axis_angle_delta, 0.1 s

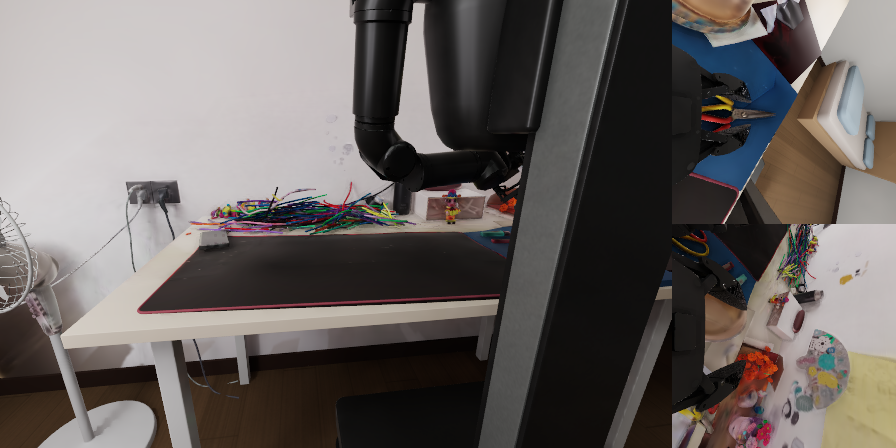R 274 -446 238, 75 29 -59, 39 -92 4, 92. L 39 -257 36, -55 -46 -70, -60 80 -5, 43. Camera -512 370 291, 95 -12 -29, -13 -99 0

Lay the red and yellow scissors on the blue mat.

left position: 1.8 1.9 4.1; rotation: 0.02 -0.92 0.38 0.1; gripper: 4.4
